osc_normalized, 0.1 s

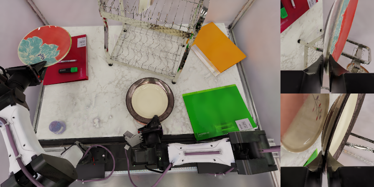R 145 -22 105, 86 14 -48, 47 11 87, 5. L 347 422 264, 88 1 -47, 47 2 88, 8. Camera 7 53 815, 35 -2 -94, -4 -100 1

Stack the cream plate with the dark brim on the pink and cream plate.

[0.000, 0.004, -0.080, 0.001, 0.014, -0.011, 1.00, 0.000, 0.000, 0.000, 0.000, 0.000, 0.000, 1.00]
